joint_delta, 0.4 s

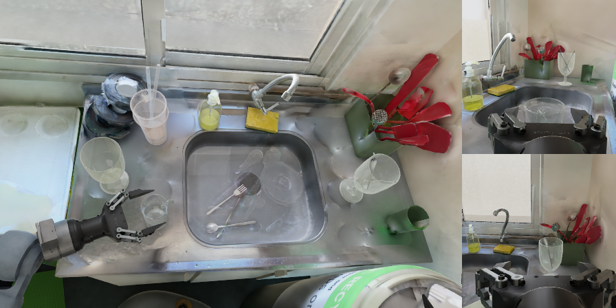R joints -122 53 120 120 65 -34 -55, 303 -453 273, 89 37 -27, 38 -92 1, 103. L joints 104 -61 -63 -135 -36 14 51, 327 155 115, 64 -76 -14, -76 -65 0, 84. Camera 142 59 863, 45 -4 -89, 26 -95 18

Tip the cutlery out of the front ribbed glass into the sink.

L552483393493445496562520
